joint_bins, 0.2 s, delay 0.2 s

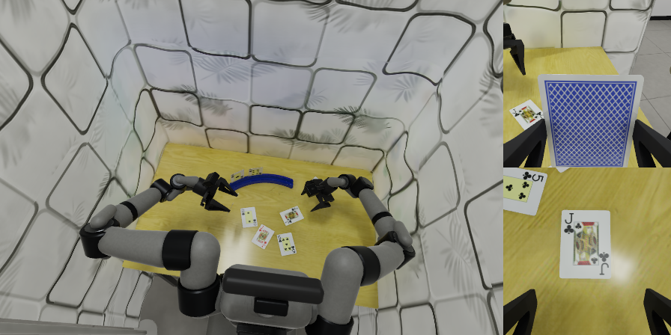R joints -37 44 -46 -73 1 -27 -79, 425 -163 89, -29 53 -80, 86 50 1, 77. L joints -42 76 -65 -103 54 -30 -78, 314 136 256, -28 -93 -23, -96 27 8, 62. Camera -83 43 1210, 49 3 -87, 11 -99 3

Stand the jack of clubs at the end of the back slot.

129 126 130 131 126 126 128 223 128 128 128 128 128 128 128 159
